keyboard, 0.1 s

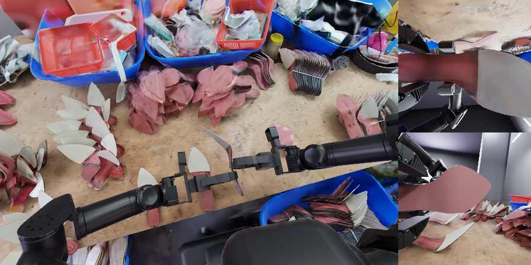R 109 709 203, -100 -2 -9, -3 99 13, 74. L 118 715 161, 98 1 22, 4 -99 -13, 55. Camera 856, -1 91 42, 100 1 0

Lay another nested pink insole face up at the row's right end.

R> d7 L> x13
